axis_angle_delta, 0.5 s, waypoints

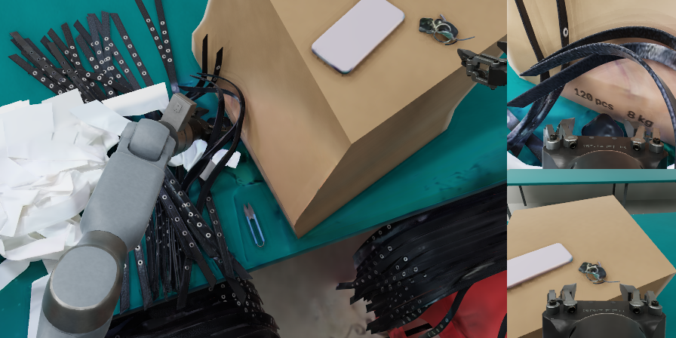R 706 -352 438, 80 17 -58, 20 -98 -1, 63. L 823 75 28, 59 -40 -70, -60 -80 -4, 72. Camera 180 3 1125, 43 0 -90, -1 -100 0

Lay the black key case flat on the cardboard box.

right position: 0.0 0.0 0.1; rotation: 0.41 -0.88 -0.26 0.5; gripper: 6.5
left position: -0.4 -0.2 -1.2; rotation: 0.90 0.42 0.07 1.8; gripper: 7.3
